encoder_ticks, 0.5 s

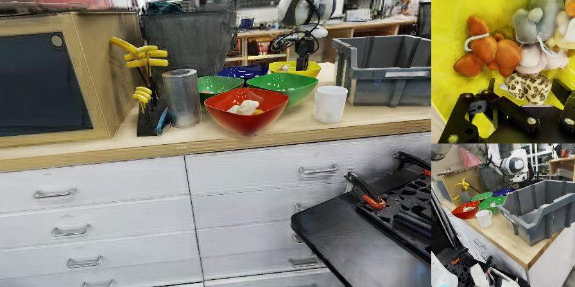R joints 5 39 -22 -91 14 126 119, 676 -157 21, -1 0 -100, 63 -78 -1, 87. Camera -103 572 305, 81 -33 -48, -42 -91 -7
2103,2492,1801,1014,2209,3485,3401,87

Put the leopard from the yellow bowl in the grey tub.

2108,2487,1797,999,2217,3499,3393,30
